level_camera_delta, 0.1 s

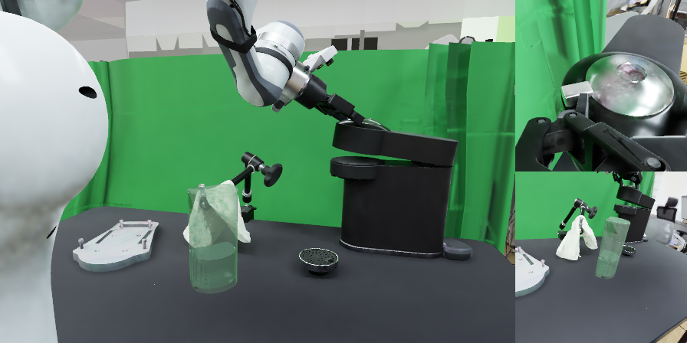R 244 49 877, 84 52 16, 19 -1 -98, 83. Camera 388, 0 20 98, 100 0 0

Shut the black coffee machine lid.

R483533503501501502499
